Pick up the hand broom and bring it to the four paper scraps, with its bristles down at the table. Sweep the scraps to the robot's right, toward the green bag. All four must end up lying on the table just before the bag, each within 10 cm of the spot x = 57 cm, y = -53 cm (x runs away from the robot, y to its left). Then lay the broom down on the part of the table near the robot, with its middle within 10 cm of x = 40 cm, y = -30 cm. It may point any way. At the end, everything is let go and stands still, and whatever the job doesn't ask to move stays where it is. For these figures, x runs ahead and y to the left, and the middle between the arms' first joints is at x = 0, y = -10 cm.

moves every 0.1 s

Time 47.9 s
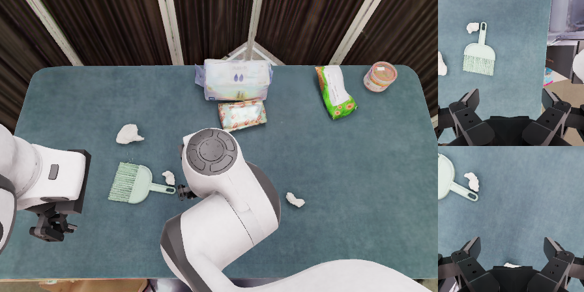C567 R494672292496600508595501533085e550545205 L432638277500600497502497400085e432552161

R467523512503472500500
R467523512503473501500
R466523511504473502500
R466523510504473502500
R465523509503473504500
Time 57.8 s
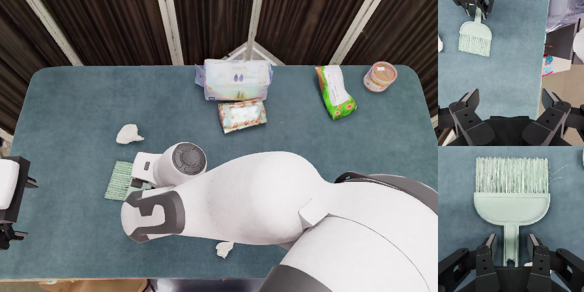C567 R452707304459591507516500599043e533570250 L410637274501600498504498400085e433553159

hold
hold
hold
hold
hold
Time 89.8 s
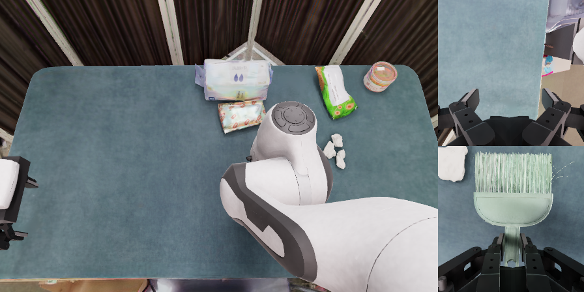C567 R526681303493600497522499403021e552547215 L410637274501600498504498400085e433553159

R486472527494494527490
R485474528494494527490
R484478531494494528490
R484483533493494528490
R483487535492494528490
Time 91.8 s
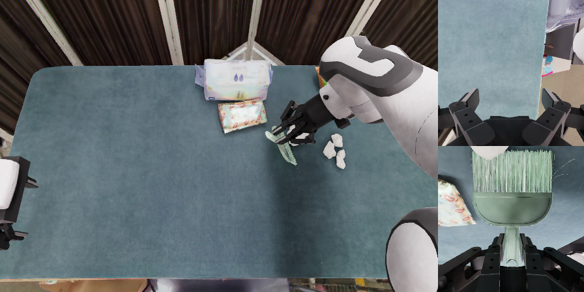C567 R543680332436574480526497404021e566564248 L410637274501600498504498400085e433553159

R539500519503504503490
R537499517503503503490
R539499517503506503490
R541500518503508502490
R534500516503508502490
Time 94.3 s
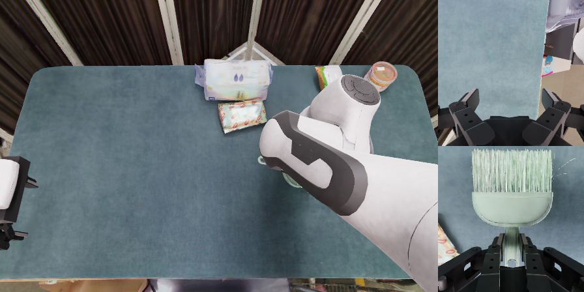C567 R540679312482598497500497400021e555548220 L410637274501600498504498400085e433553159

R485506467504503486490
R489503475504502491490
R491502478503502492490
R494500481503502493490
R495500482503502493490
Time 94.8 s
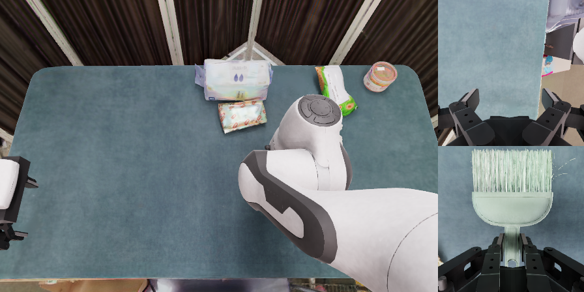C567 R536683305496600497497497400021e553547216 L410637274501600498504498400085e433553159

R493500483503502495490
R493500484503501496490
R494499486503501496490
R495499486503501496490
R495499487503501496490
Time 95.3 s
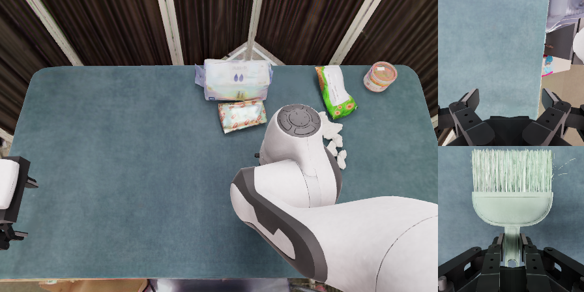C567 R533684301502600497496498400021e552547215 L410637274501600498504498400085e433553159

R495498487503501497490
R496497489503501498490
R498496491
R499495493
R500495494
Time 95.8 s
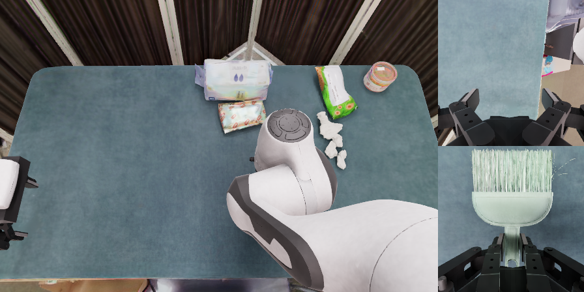C567 R532685300505600498495498400021e552547215 L410637274501600498504498400085e433553159

R500495494
R500495494
R500496495
R501497498
hold
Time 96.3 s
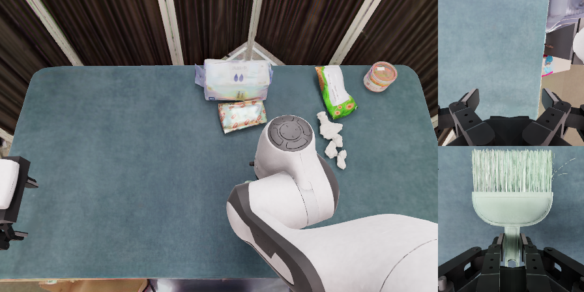C567 R532683298505600500495501400021e552546212 L410637274501600498504498400085e433553159

R502501502
R501502502
R500503502
R499503502
R499503501
R499503501
R499503502
R499502502
R498509502499500497490
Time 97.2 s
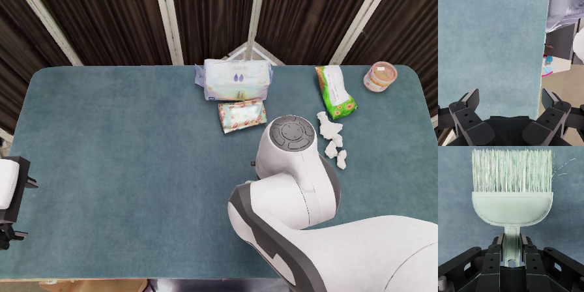C567 R533683298505600500495501400021e552546212 L410637274501600498504498400085e433553159

R497515502499500493490
R494523502498501488490
R490529503498501485490
R489535504498502487490
R490536505498502490490
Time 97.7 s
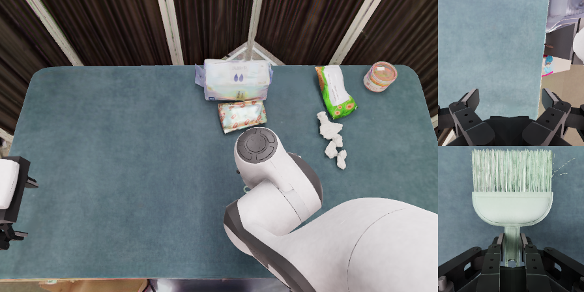C567 R532692297520598501496501400021e550548220 L410637274501600498504498400085e433553159

R493533505497502492490
R496526507498502494490
R498520508499502496490
R500515508499502497490
R501511507
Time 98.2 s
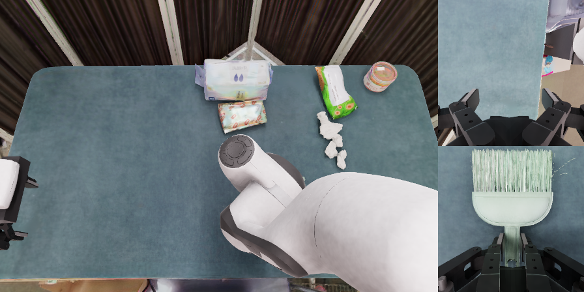C567 R530702297526596498495499400021e548553231 L410637274501600498504498400085e433553159

R500509507
R500509507
R499509507
R499510507
R499508507
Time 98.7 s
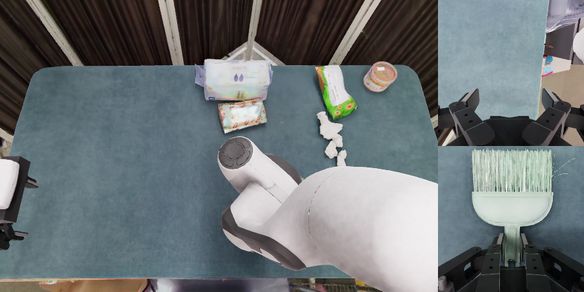C567 R531706297527596497495499400021e547554234 L410637274501600498504498400085e433553159

R499505507
R499502507
R499500507
R499499506
R500499505
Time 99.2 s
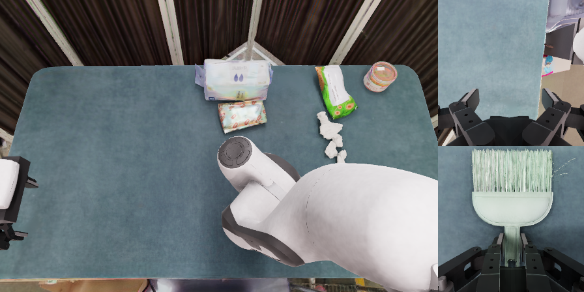C567 R530706298527596498494499400021e547555235 L410637274501600498504498400085e433553159

R500500503
hold
hold
hold
hold
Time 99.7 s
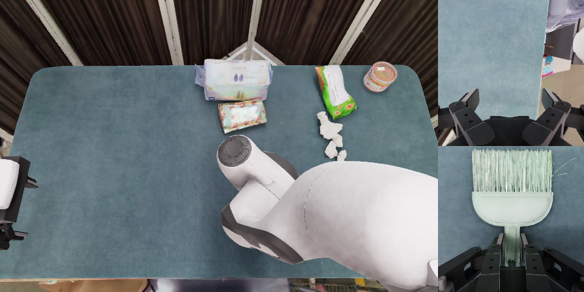C567 R530707298527596498494499400021e547555236 L410637274501600498504498400085e433553159

hold
hold
hold
R500499500501500500522
R500499500501500500522
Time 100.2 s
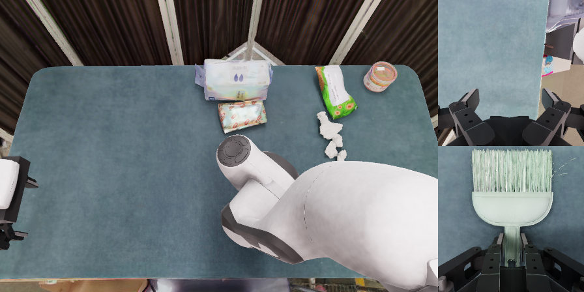C567 R530707298527596498494499400021e547555236 L410637274501600498504498400085e433553159

R500499500500500500522
R500499499500499501514
hold
hold
hold
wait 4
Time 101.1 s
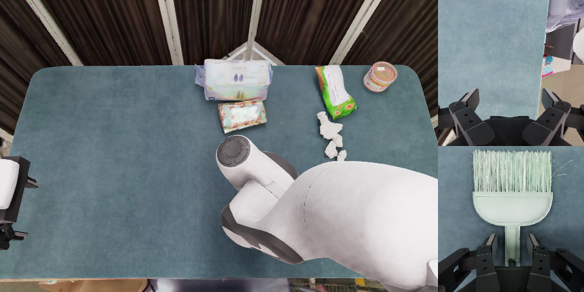C567 R530707299527596498494500400042e547555235 L410637274501600498504498400085e433553159

hold
R501486499
R501472498
R503451498500501500511
R506433495499502500511
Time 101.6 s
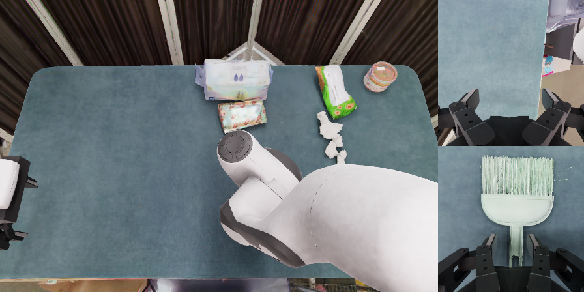C567 R530703300527596499496500400043e547554233 L410637274501600498504498400085e433553159

R507421493499502500527
R509415491500501500516
R509415489500501500531
R509418488499501501519
R506445488499502501516
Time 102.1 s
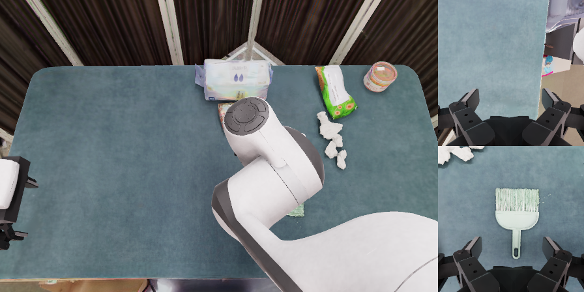C567 R534670301528596500496501400083e551545208 L410637274501600498504498400085e433553159

R502470490
R499491492498502501500
R497504492496502501500
R497506492496502501500
R497505495497501501500
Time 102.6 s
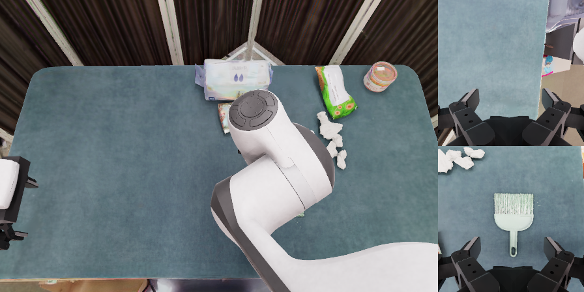C567 R535665299528596499494501400085e553544202 L410637274501600498504498400085e433553159

R497502499
R498501501
hold
R499499502
R499498502
R499498502
R499498502
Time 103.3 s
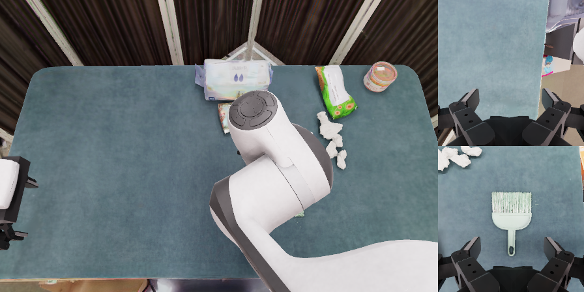C567 R534665298527596498494500400085e552544202 L410637274501600498504498400085e433553159

R499499502
hold
hold
hold
hold
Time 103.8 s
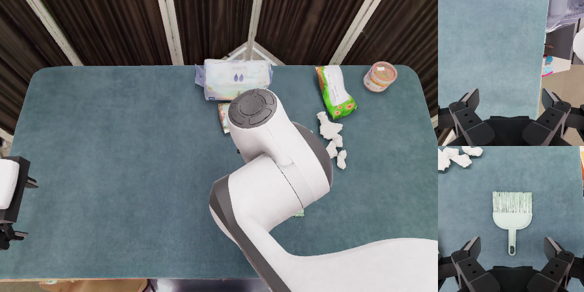C567 R534665299527596498494500400085e552544202 L410637274501600498504498400085e433553159

hold
hold
hold
hold
hold
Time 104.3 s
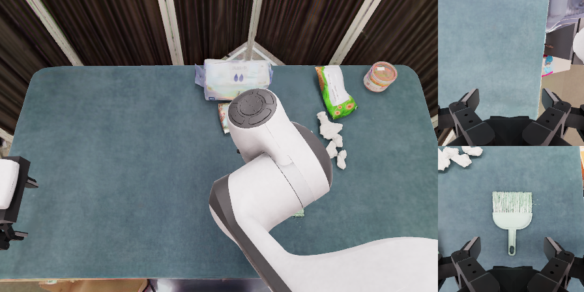C567 R534665299527596498494500400085e552544203 L410637274501600498504498400085e433553159

hold
hold
hold
hold
hold
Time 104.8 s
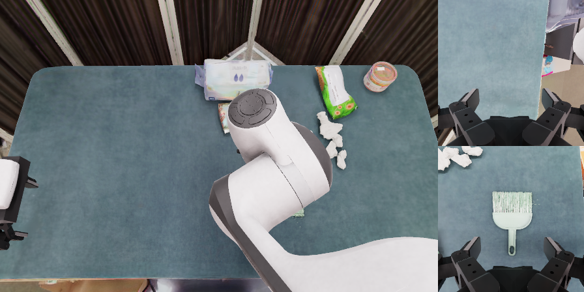C567 R534665299527596498494500400085e552544203 L410637274501600498504498400085e433553159

done
